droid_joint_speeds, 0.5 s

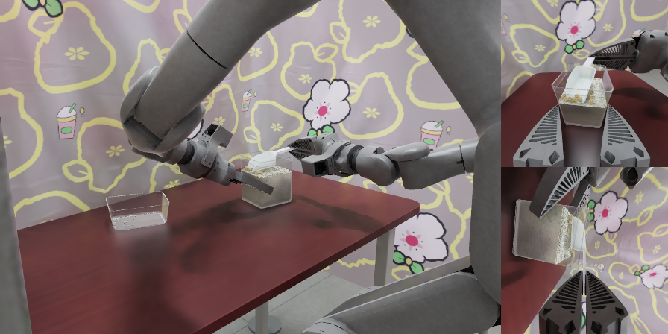R joints -96 -14 -15 -120 -92 -34 -9, 434 -286 139, 97 -23 -8, 12 15 98, 6. L joints 12 21 59 -64 -19 2 -56, 472 -171 53, -8 -86 -50, -100 9 0, 106. Camera -353 692 438, 67 -69 -27, -72 -70 0

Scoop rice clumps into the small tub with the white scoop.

[-0.05, -0.23, 0.17, -0.02, 0.23, 0.24, -0.09, 1.00, 0.00, 0.00, 0.00, 0.00, 0.00, 0.00, 0.00, 0.46]
